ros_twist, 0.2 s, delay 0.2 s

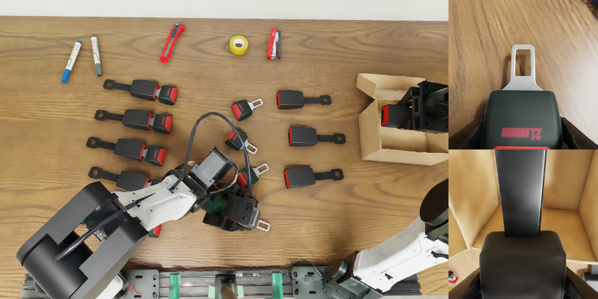R 361 -412 150, 20 17 -97, -98 9 -18, 49. L 151 -44 18, -27 -65 -71, -93 37 1, 51. Camera 60 28 788, 33 -4 -94, -2 -100 3

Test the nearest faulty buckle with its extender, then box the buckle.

right_twist: {linear: {x: 0.016, y: -0.073, z: -0.072}, angular: {x: -0.04, y: -0.33, z: 0.04}}
right_gripper: {position: 0.006}
left_twist: {linear: {x: 0.000, y: 0.000, z: 0.000}, angular: {x: 0.00, y: 0.00, z: 0.00}}
left_gripper: {position: 0.009}
